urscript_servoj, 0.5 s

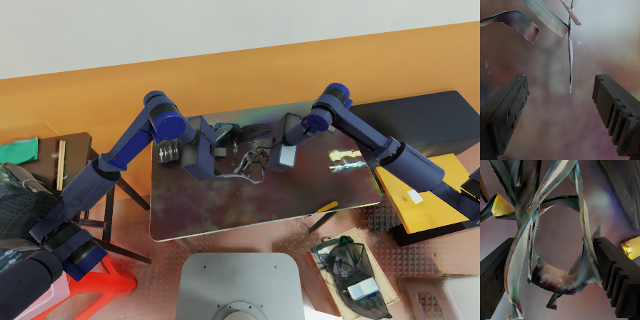R joints -34 75 34 -90 39 83 -25, 527 -100 114, 29 23 -93, 95 -20 25, 44. L joints 35 96 -43 -83 -42 99 32, 463 69 142, 0 -35 -94, -100 0 0, 40. Base. Head 0 60. Camera 135 -1 751, 50 0 -87, 0 -100 0
servoj([-0.5895, 1.3074, 0.5879, -1.5695, 0.6764, 1.4428, -0.4328]) # right
rq_move(118) # right
servoj([0.6097, 1.6791, -0.7583, -1.4554, -0.7266, 1.7353, 0.5556]) # left
rq_move(132) # left
set_base([0.000, 0.000, 0.0000])
set_head([-0.0001, 1.0481])

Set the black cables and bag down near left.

rq_move(162) # right
servoj([0.6171, 1.6821, -0.7460, -1.4533, -0.7226, 1.7165, 0.5540]) # left
rq_move(131) # left
set_base([0.000, 0.000, -0.0001])
